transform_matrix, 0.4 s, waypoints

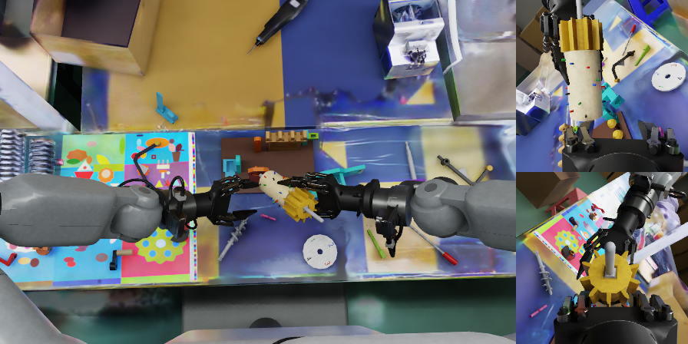R 339 -40 222, 21 86 -46, 63 24 74, 51. L 341 21 163, 19 -81 -56, -77 23 -60, 67. Camera 136 23 1135, 26 -1 -96, -3 -100 0
right matrix: -0.746 0.632 0.211 0.339 0.447 0.241 0.861 -0.040 0.493 0.737 -0.463 0.222; gripper: 0.051
left matrix: -0.608 -0.769 0.195 0.341 -0.546 0.227 -0.806 0.021 0.576 -0.597 -0.558 0.163; gripper: 0.067

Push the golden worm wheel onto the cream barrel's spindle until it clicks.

right matrix: -0.741 0.643 0.192 0.330 0.459 0.278 0.844 -0.046 0.489 0.714 -0.502 0.191; gripper: 0.009
left matrix: -0.623 -0.759 0.189 0.340 -0.510 0.211 -0.834 0.006 0.593 -0.616 -0.519 0.180; gripper: 0.070
